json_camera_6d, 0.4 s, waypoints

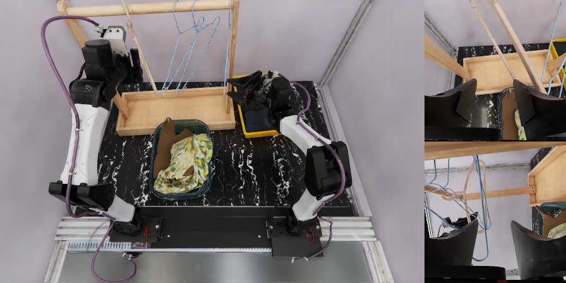R 71 -204 867, -73 -55 41, 5 56 83, 57. L -269 -237 765, 4 -61 79, 100 3 -3, 62. Camera 966, -2 -50 -86
{"right": {"position": [0.071, -0.204, 0.867], "rotation": [0.684, -0.622, 0.383, 0.047, 0.561, 0.827], "gripper": 0.057}, "left": {"position": [-0.269, -0.237, 0.765], "rotation": [0.006, -0.790, -0.613, 0.999, 0.032, -0.031], "gripper": 0.062}}

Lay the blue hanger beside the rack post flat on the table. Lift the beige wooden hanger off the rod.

{"right": {"position": [0.053, -0.224, 0.859], "rotation": [0.677, -0.638, 0.367, 0.020, 0.515, 0.857], "gripper": 0.056}, "left": {"position": [-0.268, -0.259, 0.757], "rotation": [0.008, -0.746, -0.666, 0.999, 0.042, -0.035], "gripper": 0.062}}
